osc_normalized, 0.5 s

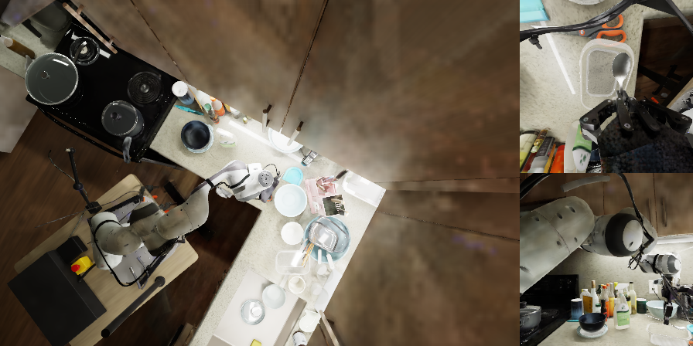R 657 -215 261, -22 13 -97, -95 -26 18, 9. Camera 692 -266 1555, 4 4 -100, 76 -65 0

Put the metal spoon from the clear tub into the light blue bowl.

[0.000, 0.002, -0.004, 0.000, 0.000, 0.000, 1.00]
